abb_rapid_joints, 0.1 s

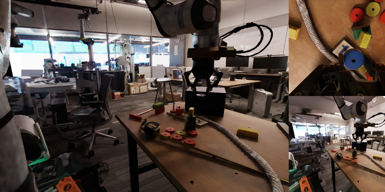R joints -5 13 3 -115 2 130 -36, 604 -13 146, 4 3 -100, -53 85 1, 35. Camera 65 -296 269, 64 74 -22, 76 -65 -2
MoveAbsJ [-4.8,12.7,3.0,-115.1,2.2,130.4,-35.9], vmax, fine, tool0;
g_MoveTo 35.5;

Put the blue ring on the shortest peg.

MoveAbsJ [-1.7,21.5,2.2,-106.5,-0.4,128.8,-26.2], vmax, fine, tool0;
g_MoveTo 0.2;
